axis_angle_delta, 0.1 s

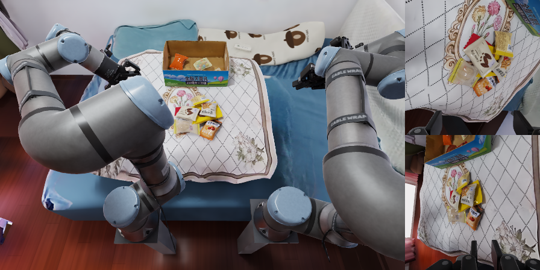R 388 -330 330, 23 65 -73, 1 -75 -66, 20. L 444 261 261, 1 -62 -79, 50 -68 54, 81. Camera -192 -9 931, 53 2 -85, 0 -100 -2

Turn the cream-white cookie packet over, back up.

right position: 0.0 0.0 0.0; rotation: 0.56 0.58 0.60 0.1; gripper: 2.0
left position: 4.3 -8.4 -6.6; rotation: 0.19 0.84 0.51 23.8; gripper: 8.1
